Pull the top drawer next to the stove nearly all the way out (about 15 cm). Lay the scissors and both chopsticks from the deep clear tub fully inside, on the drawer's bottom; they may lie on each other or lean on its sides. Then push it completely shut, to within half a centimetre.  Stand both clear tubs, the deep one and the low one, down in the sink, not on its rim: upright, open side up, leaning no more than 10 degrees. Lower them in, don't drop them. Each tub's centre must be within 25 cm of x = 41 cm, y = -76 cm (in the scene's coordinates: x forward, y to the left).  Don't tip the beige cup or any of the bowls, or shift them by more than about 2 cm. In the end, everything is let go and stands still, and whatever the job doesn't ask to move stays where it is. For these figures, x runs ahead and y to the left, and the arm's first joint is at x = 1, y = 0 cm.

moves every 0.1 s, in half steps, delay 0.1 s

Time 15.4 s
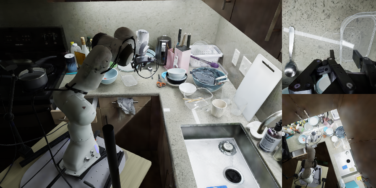C537 R493707597485598515406490466045e465606479

R483498523500492517500
R478496515500492514500
R478494509500490511500
R477494506500490511500
R477494506499492510500
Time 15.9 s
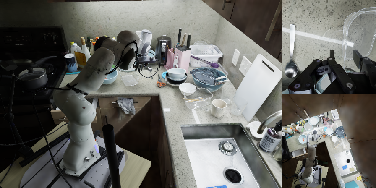C537 R494708599480597515407486466045e466611481

R482496505500494508500
R490498504501496504500
R494502503
hold
hold
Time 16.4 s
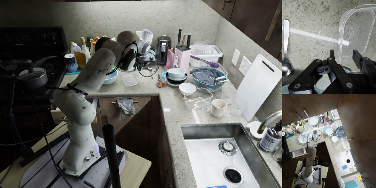C537 R492707600476596514409483463045e467613482

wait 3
R500506500
R497514500
R493532504
R489548506
R489558509
R492564514501500496500
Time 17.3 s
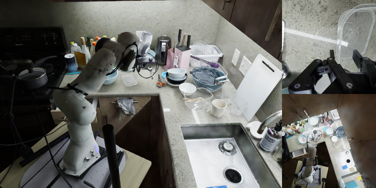C537 R489712600474596513409481463045e467615483

R499552513
R504540513503500494500
R511524511503500494500
R516512510504502493500
R517506508504502493460
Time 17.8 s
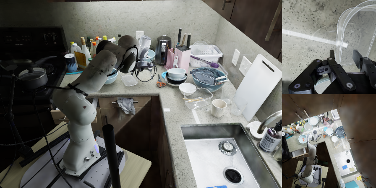C537 R486718601473595512410479462045e467618485

R516506507503502491460
R514506505501500493460
R514506505501500493470
R511506505501500493480
R509504503501500496490
